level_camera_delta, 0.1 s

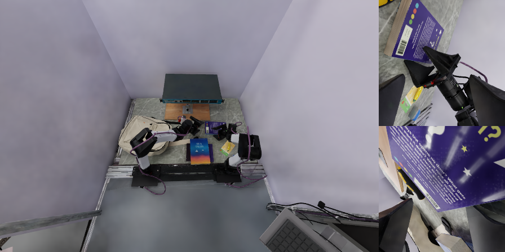R 244 939 504, -38 68 63, 27 73 -62, 69. L 108 828 495, 59 44 68, 31 -90 31, 84. Camera 975, 2 86 51, 100 -3 0

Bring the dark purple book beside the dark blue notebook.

R504501530501502495501 L500500500500500500501
